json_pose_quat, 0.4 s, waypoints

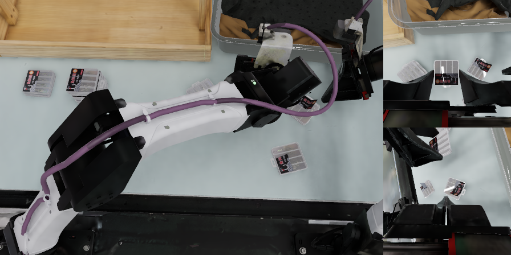R 322 -291 80, -4 81 -58, 85 -29 -45, 0. L 342 -138 77, 75 -13 -65, -16 -99 2, 66. Camera 0 -1 708, 36 1 -93, 1 -100 -1
{"right": {"position": [0.322, -0.291, 0.080], "rotation": [0.407, -0.775, -0.437, -0.207], "gripper": 0.000}, "left": {"position": [0.342, -0.138, 0.077], "rotation": [0.041, 0.905, -0.069, 0.419], "gripper": 0.066}}

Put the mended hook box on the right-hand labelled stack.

{"right": {"rotation": [0.408, -0.775, -0.436, -0.206]}, "left": {"position": [0.347, 0.027, 0.152], "rotation": [0.050, 0.902, -0.053, 0.427], "gripper": 0.053}}
